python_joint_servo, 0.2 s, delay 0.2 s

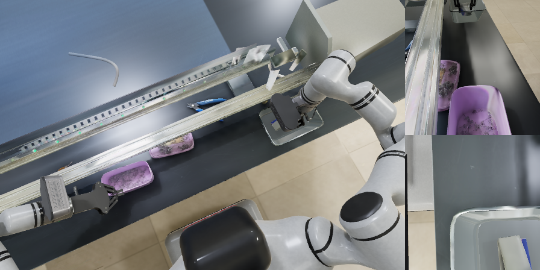R joints 21 74 -96 -97 -115 -102 115, 274 -356 26, 0 0 -100, 100 -5 0, 35. L joints -20 -88 79 61 88 105 -81, 274 204 57, -5 -76 -65, -99 10 -4, 2. Camera 136 7 886, 23 -10 -97, -41 -91 0
right.servo_j([0.374, 1.293, -1.668, -1.693, -2.010, -1.786, 2.010])
right.gripper.move(0.035)
left.servo_j([-0.356, -1.531, 1.372, 1.063, 1.541, 1.829, -1.417])
left.gripper.move(0.002)

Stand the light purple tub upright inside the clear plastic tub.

right.servo_j([0.391, 1.176, -1.553, -1.730, -1.881, -1.896, 2.014])
right.gripper.move(0.029)
left.servo_j([-0.289, -1.675, 1.418, 1.546, 1.573, 1.730, -1.835])
left.gripper.move(0.000)
